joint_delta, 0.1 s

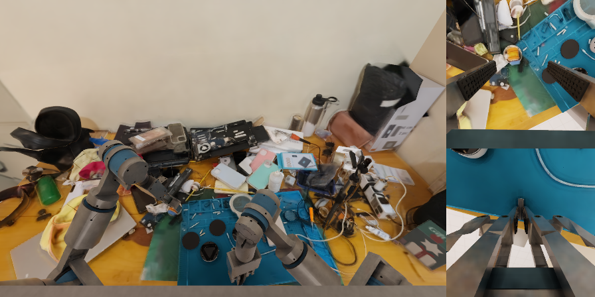R joints 128 -99 -136 -89 23 120 36, 237 -49 20, 1 0 -100, 32 -95 1, 9. L joints -109 -98 126 -114 -4 119 -10, 454 209 120, 22 -14 -97, -50 -87 1, 93. Torso joints 55. Base. Camera 50 2 766, 74 1 -67, 0 -100 -1

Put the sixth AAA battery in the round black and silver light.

R501499500498500504500495
